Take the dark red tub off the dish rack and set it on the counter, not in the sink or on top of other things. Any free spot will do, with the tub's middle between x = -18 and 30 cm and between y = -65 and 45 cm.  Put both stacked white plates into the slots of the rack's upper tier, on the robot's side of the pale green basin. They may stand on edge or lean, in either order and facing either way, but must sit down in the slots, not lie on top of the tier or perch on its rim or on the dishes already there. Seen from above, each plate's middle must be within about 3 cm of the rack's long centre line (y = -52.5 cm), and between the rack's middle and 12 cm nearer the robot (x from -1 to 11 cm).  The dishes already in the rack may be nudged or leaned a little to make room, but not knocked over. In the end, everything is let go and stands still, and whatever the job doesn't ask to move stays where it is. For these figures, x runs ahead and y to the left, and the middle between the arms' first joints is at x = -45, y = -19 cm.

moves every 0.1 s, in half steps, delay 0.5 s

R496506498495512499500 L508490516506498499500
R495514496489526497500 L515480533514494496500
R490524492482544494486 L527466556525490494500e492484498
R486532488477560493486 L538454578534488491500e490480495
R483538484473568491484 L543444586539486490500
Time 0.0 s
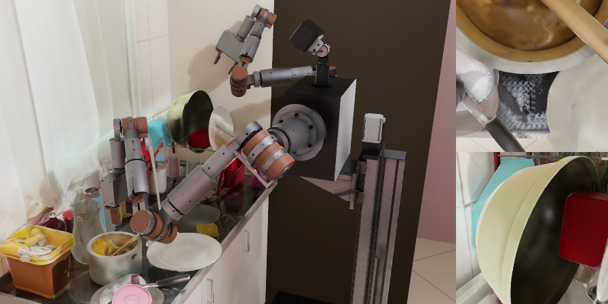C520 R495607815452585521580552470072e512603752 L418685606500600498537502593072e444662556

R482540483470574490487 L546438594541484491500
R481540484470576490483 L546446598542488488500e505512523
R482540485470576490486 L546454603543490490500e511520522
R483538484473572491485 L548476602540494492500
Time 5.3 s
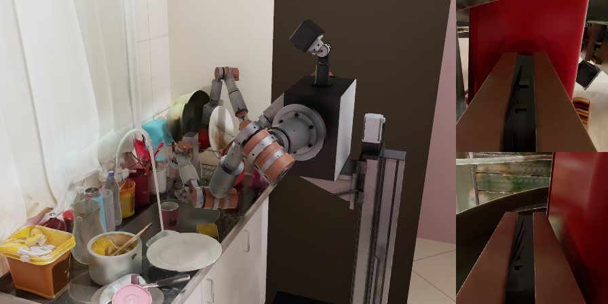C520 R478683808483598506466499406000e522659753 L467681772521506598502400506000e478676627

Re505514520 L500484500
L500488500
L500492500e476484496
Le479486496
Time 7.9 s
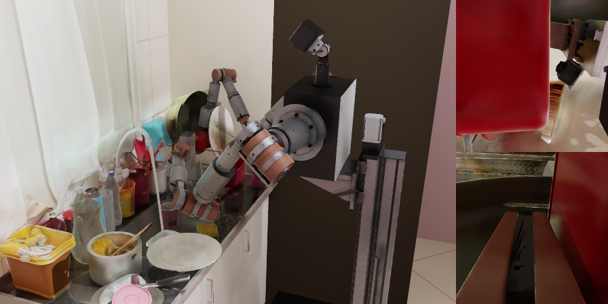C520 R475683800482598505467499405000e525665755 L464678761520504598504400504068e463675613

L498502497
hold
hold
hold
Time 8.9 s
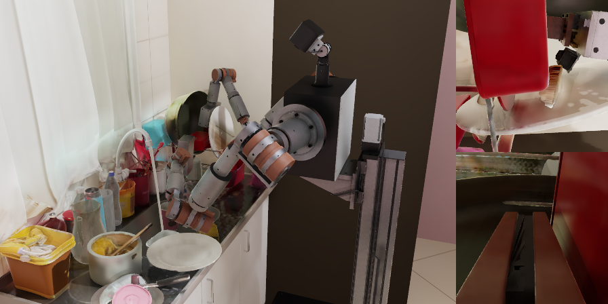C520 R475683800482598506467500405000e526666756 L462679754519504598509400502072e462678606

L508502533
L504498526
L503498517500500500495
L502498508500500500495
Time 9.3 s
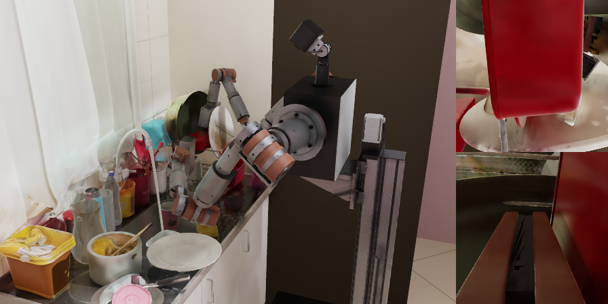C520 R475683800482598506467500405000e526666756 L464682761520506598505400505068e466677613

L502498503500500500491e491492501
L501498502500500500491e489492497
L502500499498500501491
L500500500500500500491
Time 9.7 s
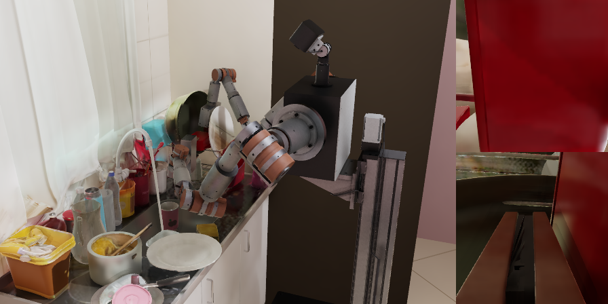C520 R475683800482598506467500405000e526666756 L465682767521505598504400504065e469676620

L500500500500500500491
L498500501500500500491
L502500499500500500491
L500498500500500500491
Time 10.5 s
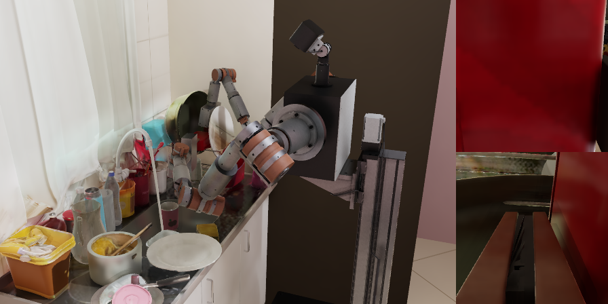C520 R475683800482598506467500405000e526666756 L465681768520505598503400504044e468674621

hold
R506488506
R510476513
R514444522500502496500 L500498500501500502500
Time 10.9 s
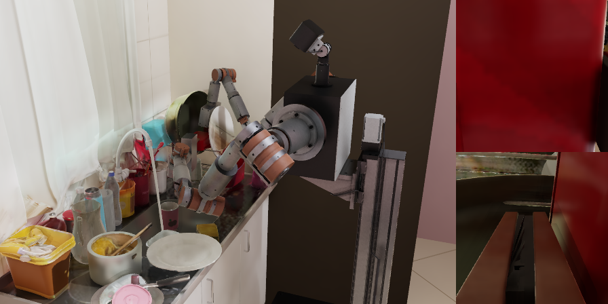C520 R475683800482598506467500405000e525666756 L465681768520505598504400504044e468674621

R517416527499504494500 L500496500502500503500
R512394523499506494500 L499484498506500517500
R510384517498508492500e451390509 L498472497511500529500e490496492
R506376510498506492500e455374492 L501466495514500538500
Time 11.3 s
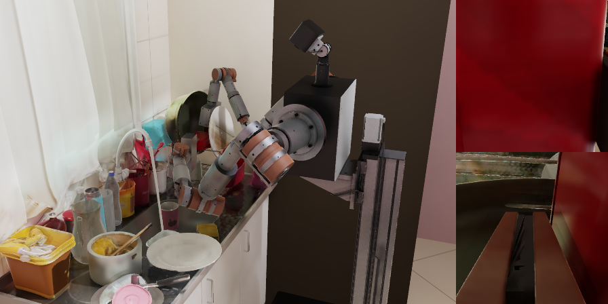C520 R476681801483598505467499405000e524663759 L465681768521505598504400504044e468674621

R508374498495504491500 L501462495518500548500
R507368493496500490500 L502466492521500553500
R509364488496500490500e485344472 L505470490523500556500
R508366479490498483523e498330478 L506474487522500559500
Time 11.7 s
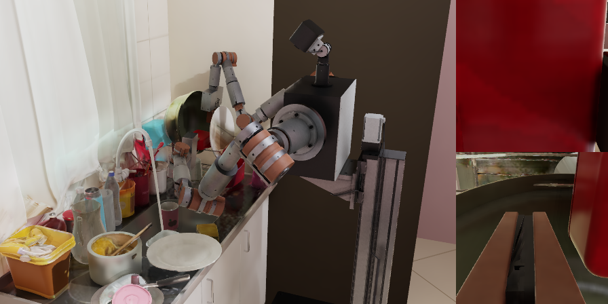C520 R481660806490599505463501407000e517648765 L465679767520503598516401500044e469675620

R509374473484498474523 L506478487523500561500
R510380470481498469540 L504480484525500560500
R509384469478498464538e549314550 L503482482525498560500
R507416477483496473529 L498484473521498553500e498512482
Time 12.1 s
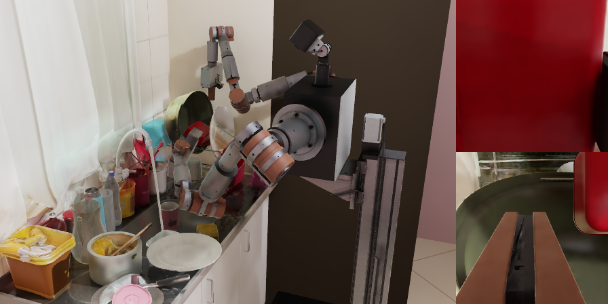C520 R483633805499600501461501408000e511619764 L466671765520497598555418486044e471677619

R508440486489496486513 L497488464517498543500e487512471
R504474495495500491500 L492494444509496527500
R502492499 L487496428504492514500
L484502416501490506500
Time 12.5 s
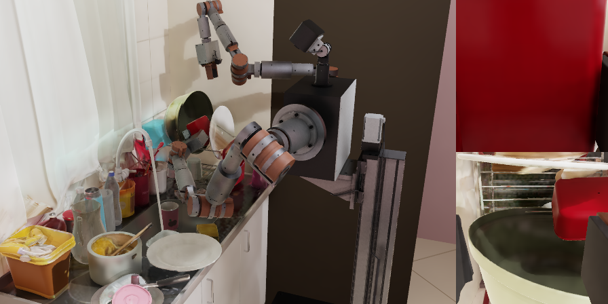C520 R485609798524596487461497408059e515587767 L467667762524490597587457474044e475682617

L485506411499492498500
L486504408498492492500
L488504407495490489500
L493504431496492493500
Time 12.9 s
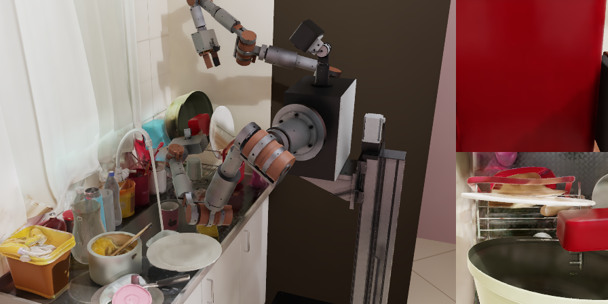C520 R486602797531593483462495408071e521571776 L466663751523486596594480474044e473686607

L496506455496496498500e508512455
L496506479e515512482
L499502494
hold
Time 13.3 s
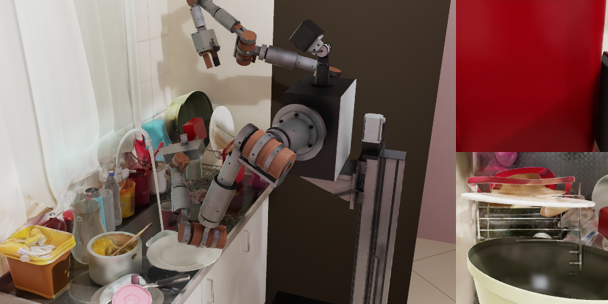C520 R486602797531593483462495408071e521571776 L462663731515486598594473482044e470691589

hold
hold
L510506494496500490500
L522510489491500482500
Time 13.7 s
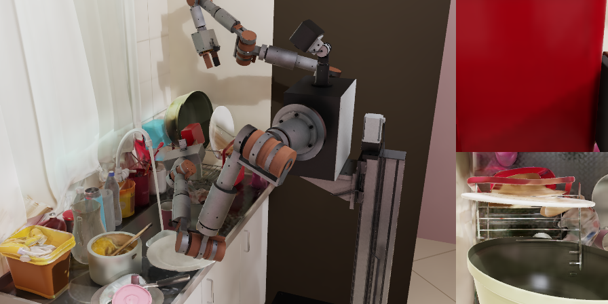C520 R486602797531593483462495408071e521571776 L463665725513489598594471484044e470692580

L543522478479498466500
L562532467470498450500
L568536466468496444500
L576544463467494438500
L581552479473492437500
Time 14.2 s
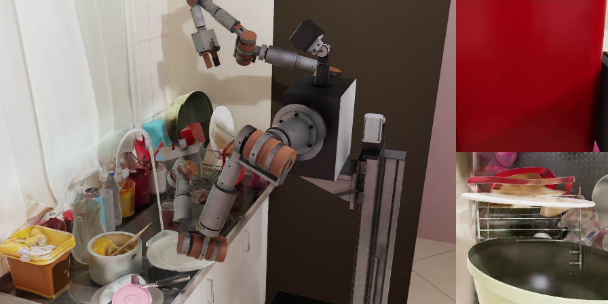C520 R486602797531593483462495408071e521571776 L465666724513491599592464485044e476696581

L577568495477488439500e609516511
L576578505478486441500e603508503
L580586512478486441500
L568586519481486450500
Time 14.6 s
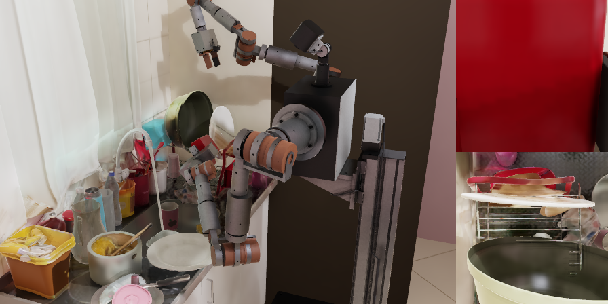C520 R486602797531593483462495408071e521571776 L480674717511512599568427501044e501705584

L558588523486488462500e557496493
L541584529490494476500e507502484
L531586532493498488500
L520576530495498491500
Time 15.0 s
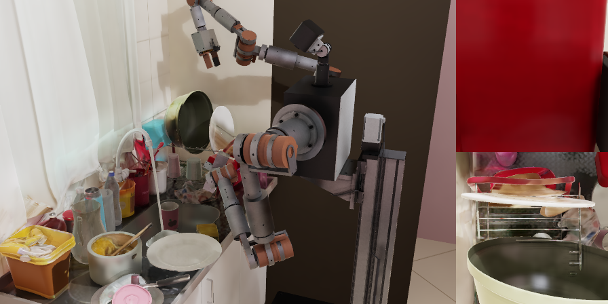C520 R486602797531593483462495408071e521571776 L496691717508525597527406522044e524708587

L518570522496498493500e472506489
L509550511e454510479
L501534502
L500524500
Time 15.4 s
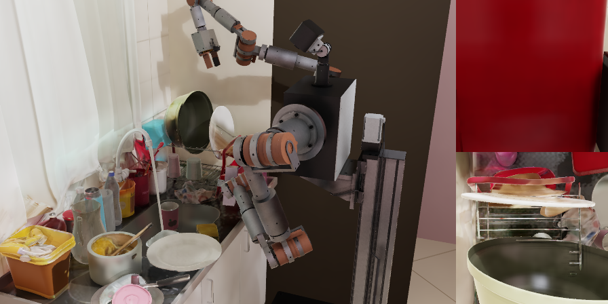C520 R486602797531593483462495408071e521571776 L506709723508530595507405530044e535708587

L500516500
L500508500e476504491
Le477502493
hold
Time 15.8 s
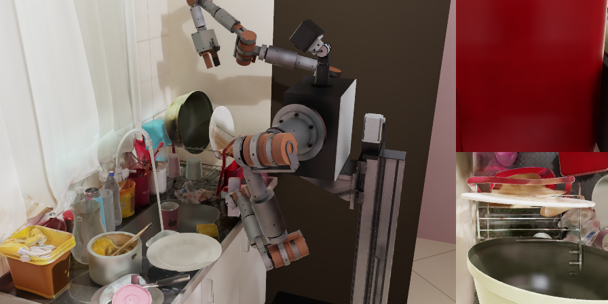C520 R486602797531593483462495408071e521571776 L508721726508532594503405532044e531708585

hold
hold
L498500501497500499490
L499502503496500500490
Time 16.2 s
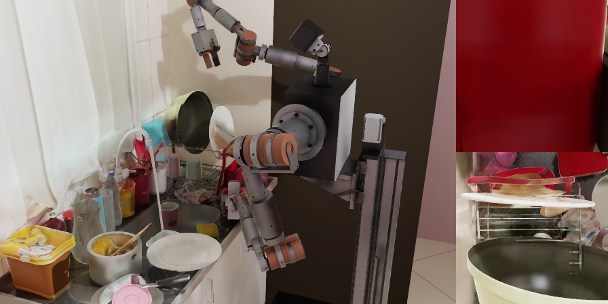C520 R486602797531593483462495408071e521571776 L508723726508532594502405532044e529709584

L500504504491500501490
L502510503487502501490e475500513
L500508504485502502514e463500513
L500508504483502503505
L500506504486500499515
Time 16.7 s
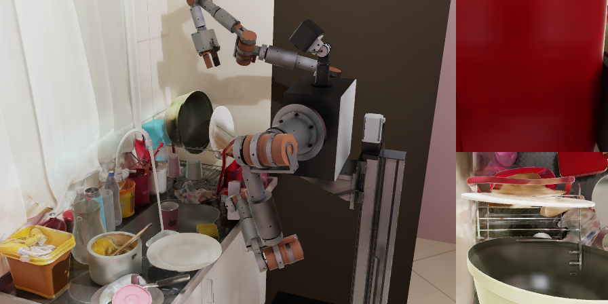C520 R486602797531593483462495408071e521571776 L508723726508533594503406533044e527709585

L499508503486500499517e472498515
L498506485491500501509e463502492
L497502469495500503500
L496494455498498501500
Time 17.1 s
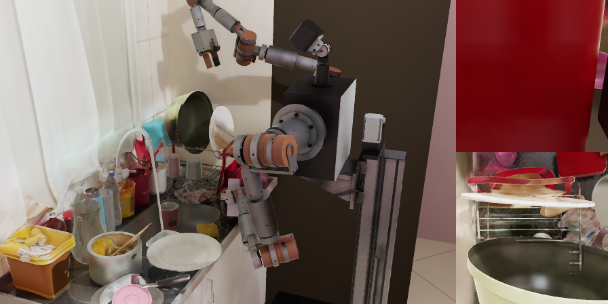C520 R486602797531593483462495408071e521571776 L508726727508544589504410544051e523708588

L497482448504496500500
L492464441509492499500
L492450437511488498500e528504434
L497460453511490498500e521502450
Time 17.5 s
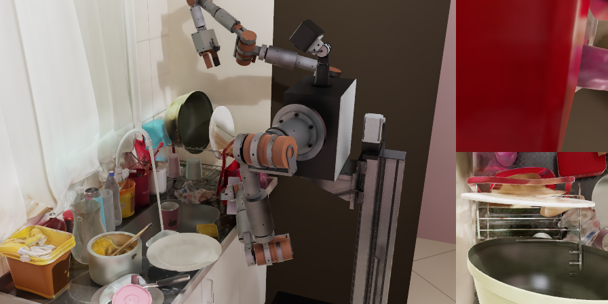C520 R486602797531593483462495408071e521571776 L507726724508550586505413550072e521708587

L500476469507494500500
L500490484
L500500496
hold
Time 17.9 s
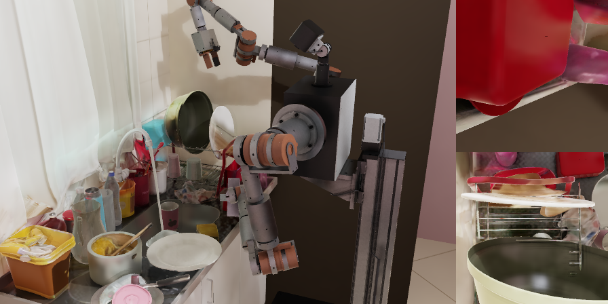C520 R486602797531593483462495408071e521571776 L506717712503544590501410544072e524710577

hold
L500500481500494500500
L502500461503486501500
L506500426507474500500
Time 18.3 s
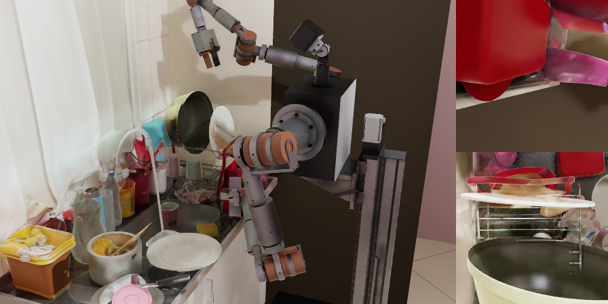C520 R486602797531593483462495408071e521571776 L506714708500541591501409541072e529710570

L511502395510466501500
L516508380508462502500
L517508375508460502500
L517508375510460501500e672368437
L517508375509460499500e657352470
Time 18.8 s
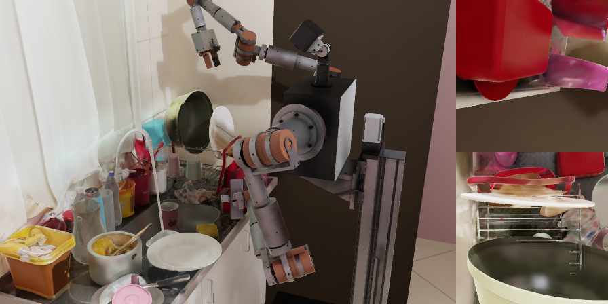C520 R486602797531593483462495408071e521571776 L506713700490537592498407537072e543705563

L513512368507458500500
L510512363509456499500
L497524368504458500491
L489532378500460500491
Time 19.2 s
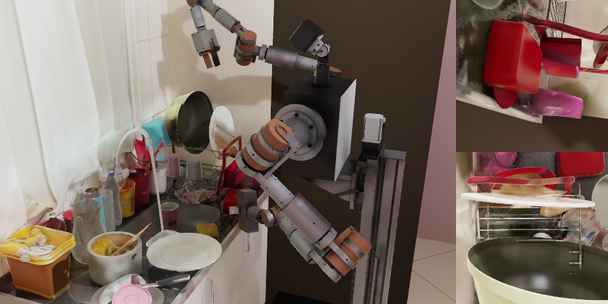C520 R486602797531593483462495408071e521571776 L508711675461526588492403525072e580685549

L484536386499462498487
L478534387502464499489
L477532390500466500485
L478534394499466498488
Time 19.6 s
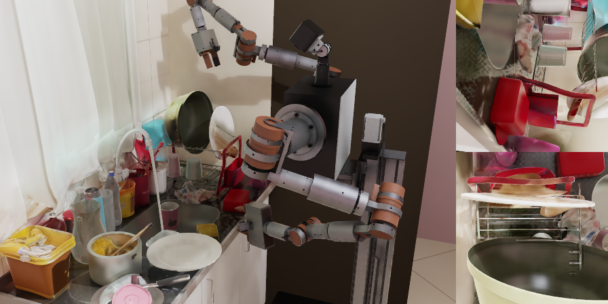C520 R486602797531593483462495408071e521571776 L509712647435519574487402514067e603658549

L485526425500476500493
L490518452500484500495e491510482
L494508478500492500500e492508484
hold
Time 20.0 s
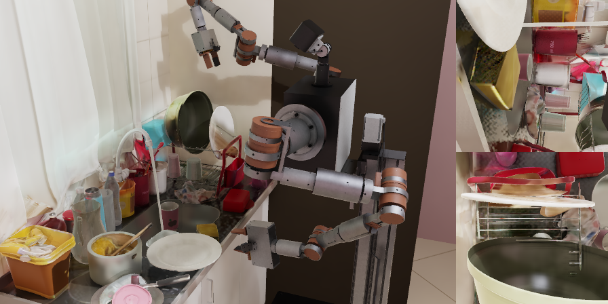C520 R486602797531593483462495408071e521571776 L504719622417518552485402509047e607650550

hold
hold
L493504504
L485508509
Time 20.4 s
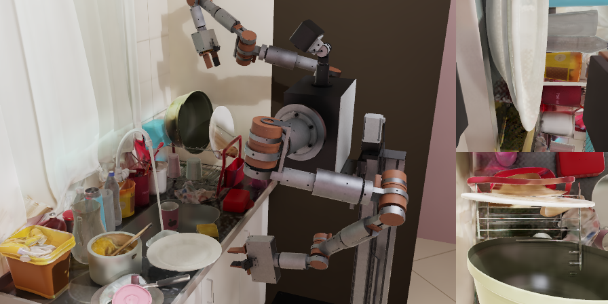C520 R486602797531593483462495408071e521571776 L502723609410518540483402508041e607650548

L470512516500500500490e481536488
L459514521500500500490e473548486
L459512521500502500495
L460508520
L466506514
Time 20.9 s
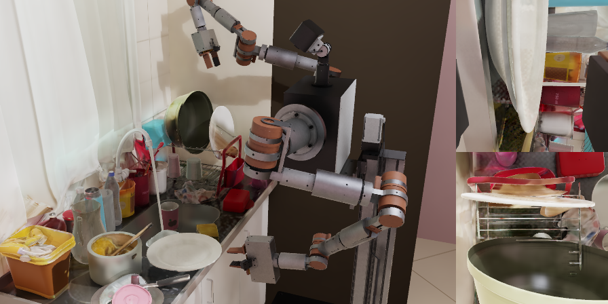C520 R486602797531593483462495408071e521571776 L500723611410518541484402507041e605653548

L474504511e479530489
L484502508501500502470e478524476
L493500507503500501470
L497500502500500500491
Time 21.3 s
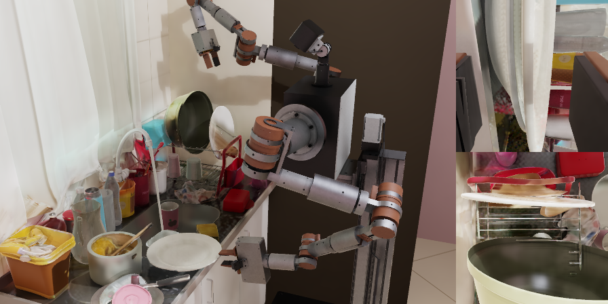C520 R486602797531593483462495408071e521571776 L492727615411519541483402508031e602660547

L500500500500500500495e496502490
L500500500500500500495
L500500500500500500495
hold
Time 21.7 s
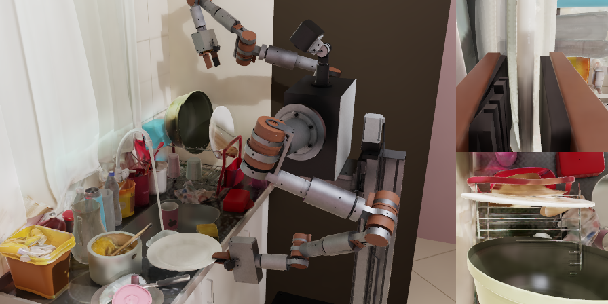C520 R486602797531593483462495408071e521571776 L488728616411518541483402508006e599665546

hold
hold
hold
hold
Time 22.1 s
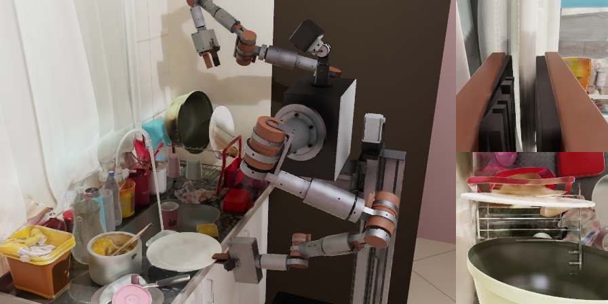C520 R486602797531593483462495408071e521571776 L488728616411519541483402508006e598665546

L501490502
L502480503501502502495
L505470504502504503495e493494465
L507460503500506504495e491490459
L507468503
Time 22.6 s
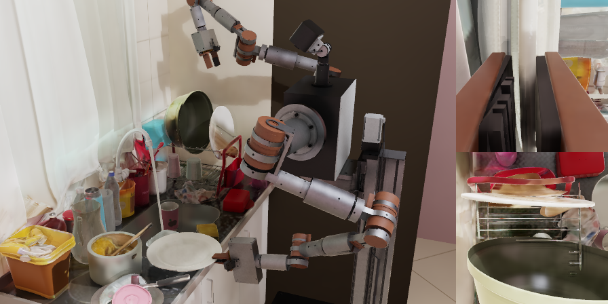C520 R486602797531593483462495408071e521571776 L488728616411519541483402508006e598665545

L504478502501502502495
L502488503e492500484
Le492504486
hold
